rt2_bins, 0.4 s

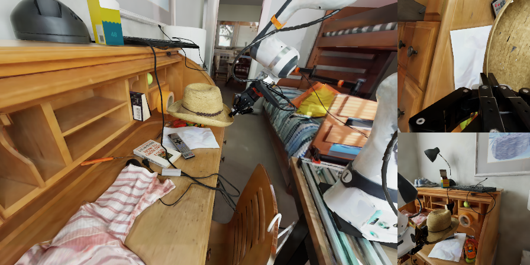R 412 -276 163, 55 26 -80, 73 31 61, 5. Camera 362 442 443, 24 -84 -48, -95 -31 7

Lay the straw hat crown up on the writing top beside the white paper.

0 134 128 73 129 123 129 254
